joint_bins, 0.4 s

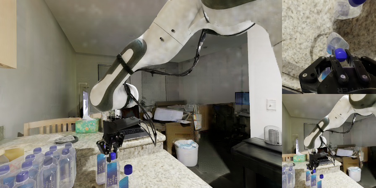R joints 12 10 -6 -122 2 132 -2, 564 61 164, 0 0 -100, -14 99 0, 31. Camera 111 324 434, 71 -70 1, -70 -71 -2

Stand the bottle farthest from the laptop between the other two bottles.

127 128 129 127 128 128 128 18
